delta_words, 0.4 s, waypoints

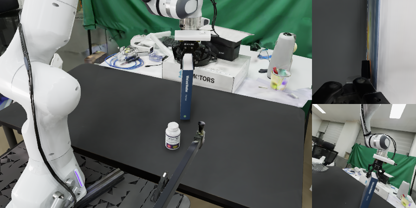R 135 493 1107, 0 100 -2, -100 1 7, 46. Camera 717, 0 52 85, 100 0 0

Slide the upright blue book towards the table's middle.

R left 79 up 6 near 13 tipaway 1 cw 19 close 40
